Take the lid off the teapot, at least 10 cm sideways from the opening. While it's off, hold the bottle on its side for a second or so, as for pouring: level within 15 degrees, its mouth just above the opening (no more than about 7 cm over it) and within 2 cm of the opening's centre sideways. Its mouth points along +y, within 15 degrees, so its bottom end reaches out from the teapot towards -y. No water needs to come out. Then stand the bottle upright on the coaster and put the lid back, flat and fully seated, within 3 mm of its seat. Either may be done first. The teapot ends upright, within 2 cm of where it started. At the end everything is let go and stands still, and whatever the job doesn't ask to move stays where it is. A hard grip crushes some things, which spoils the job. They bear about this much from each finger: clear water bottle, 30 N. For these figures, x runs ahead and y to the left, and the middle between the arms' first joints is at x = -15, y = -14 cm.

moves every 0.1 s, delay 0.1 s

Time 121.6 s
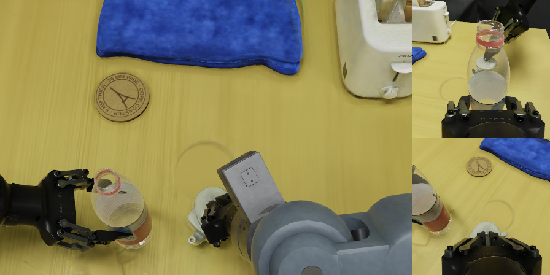C567 R504700314474587543585500552008e613625289 L477697309578562512516500401060e380645220

hold
hold
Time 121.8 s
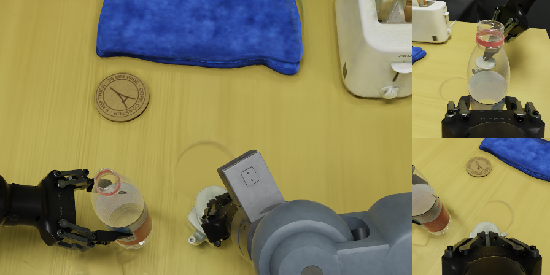C567 R504700314474587542585500552008e613625288 L477697309578562512516499401060e380645220

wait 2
R504497502 L500497501499499499490
R509495505500501500494 L500494503497497499490
R519490511500504500494 L498487508494494498490
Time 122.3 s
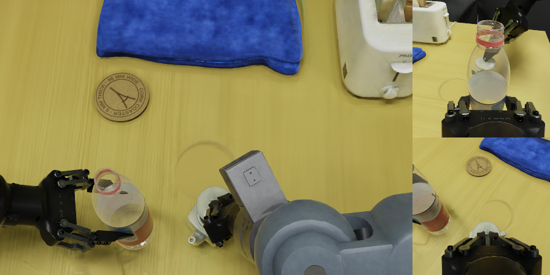C567 R506699315475587542585500552008e615624287 L477696309578561512518497402060e380645220

R526487514500505500494e520479488 L498480511493492497490
R529484516501505500494e523476485 L497478513492491496490
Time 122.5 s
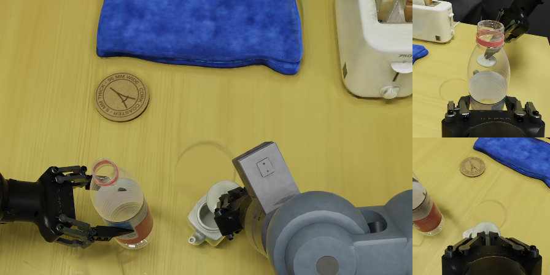C567 R512696318476587543588500548008e620619284 L477691312579560513525488404060e380645220

R530484516501505500494 L497479513492490496490
R527487514500504500494 L497482513493491497490e495489505
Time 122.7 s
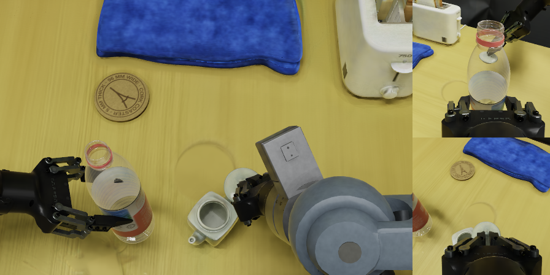C567 R518693321478587544589500545008e625616281 L477686314580558515531481407060e380644221

R527486515500504500494 L497481512493492497490e492483506
R528485516500505500494 L496481512492491497490
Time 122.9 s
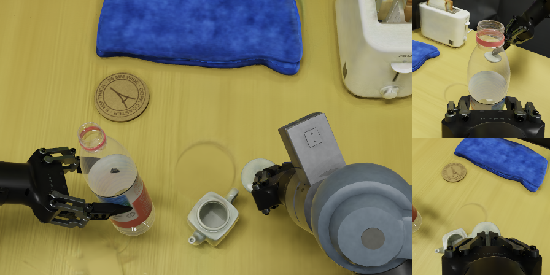C567 R522691323479587544590500544008e628614278 L477683315581557516534476409060e379643222

R527486516501505500494 L496482512493491497490
R527486516501505500494e514483483 L497481512493491497490e494485505
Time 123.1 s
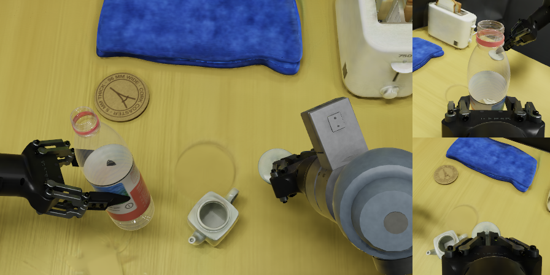C567 R528688326480587545591499540008e631612274 L476680317581556517540470413060e378641222

R529486516500505500494e514482482 L498479513492491497490e486463509
R528486517500505500494 L497483511492492498490
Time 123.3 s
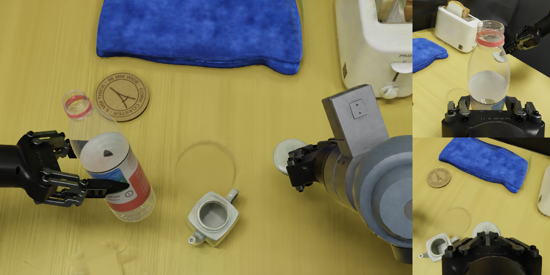C567 R533686329482587546593500538008e634609271 L476675320581555520544463418060e376636224

R528487516500505500494 L497482511491491497490
R529485517501505500494 L497478513489488496490e490450509
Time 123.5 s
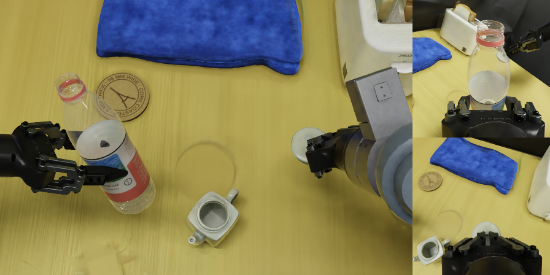C567 R539683332483587546594500535008e636607267 L476671322582553521548456424060e374627225

R523488514501505500494 L501484511488487496490e493456508
R515492509500503501494 L507492506488488496490
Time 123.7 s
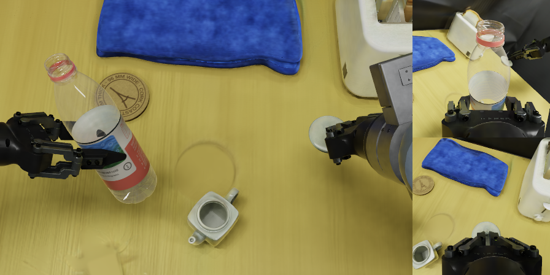C567 R544681335485587547595500531008e639606264 L476667325581553525555445437060e372618227

R507496505e502487496 L516502500488488496490
R504498504e499485500 L521507498489488496490
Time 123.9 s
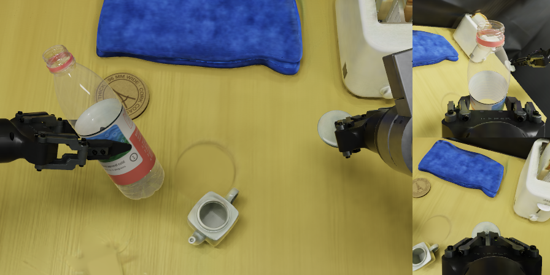C567 R545680336484587547595501531008e639604263 L478667326580553528558440445060e372617227

R501499502 L527512492488489495490
L528513492488489494490e502511503
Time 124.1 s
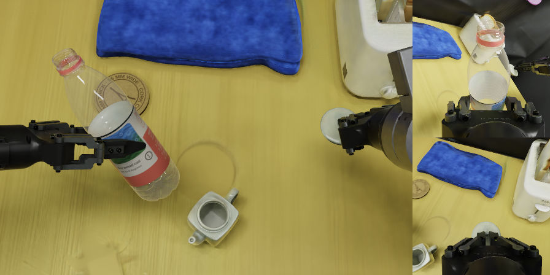C567 R546680336485587547595500531008e639602263 L485670325580552530560431459060e372621227

L529513492488488494490e502509505
L527514493488488496490
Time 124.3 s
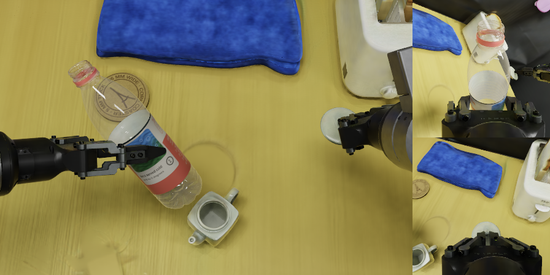C567 R546680336485587547595500531008e639602263 L488673324579552533561427469060e373624228

Re498489502 L529513492489489495490
Re498487502 L529512493489488494490
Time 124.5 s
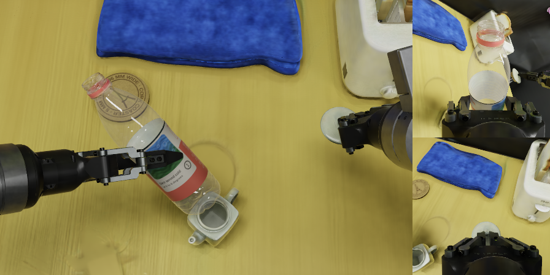C567 R546680336484587547595501530008e639600263 L494676323578552535560423481060e374629229

L528513493488488494490e509528505
L529512493488488494490e511530506
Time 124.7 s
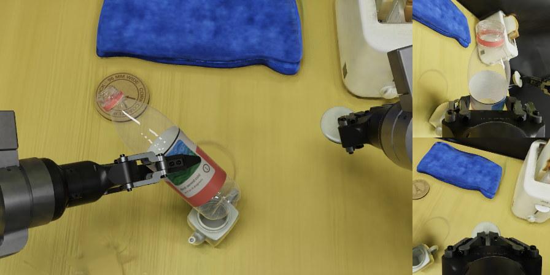C567 R546680336485587547595500531008e639599263 L500679322577552538558419494060e376635229

L528513493488488495490
L529512492488488494490
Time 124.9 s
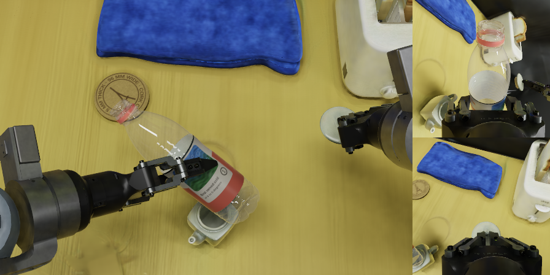C567 R546680336485587547595500530008e638599263 L505683321575553540555417507060e379642230

Re497487502 L528512493488488494490
Re497486502 L528513493488488494490
